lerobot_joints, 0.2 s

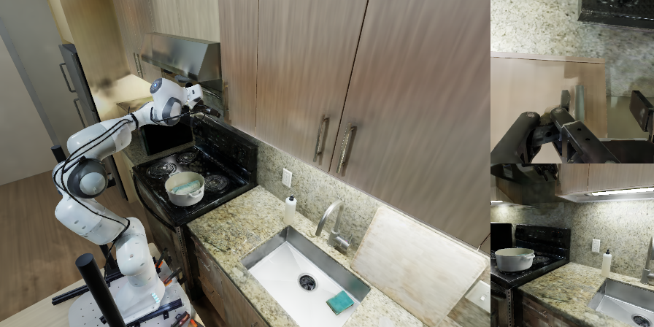R joints -12 -27 29 -112 2 143 13, 563 228 662, 81 10 -58, -13 99 -1, 62. Camera -61 -755 1108, 54 64 -54, 77 -64 0
{"j1.pos": -12.1, "j2.pos": -27.4, "j3.pos": 29.3, "j4.pos": -111.5, "j5.pos": 2.0, "j6.pos": 143.0, "j7.pos": 13.1, "grip.pos": 71}

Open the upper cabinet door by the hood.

{"j1.pos": -9.7, "j2.pos": -26.4, "j3.pos": 24.7, "j4.pos": -108.5, "j5.pos": 4.7, "j6.pos": 146.0, "j7.pos": 7.2, "grip.pos": 70}
